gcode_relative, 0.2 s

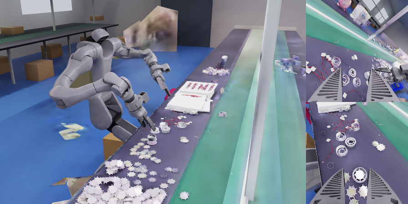R 410 -223 97, 25 48 -84, 91 -41 4, 71. L 401 111 207, 57 -67 -47, -25 -69 68, 79. Camera 967 -1663 813, -33 88 -34, 94 35 0

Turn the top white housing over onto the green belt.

T1 G91 G1 X5.6 Y4.9 Z-13.8 A-0.3 B3.0 C3.7 S63.5
T2 G91 G1 X6.8 Y-22.9 Z6.1 A-8.3 B4.4 C-3.4 S78.4
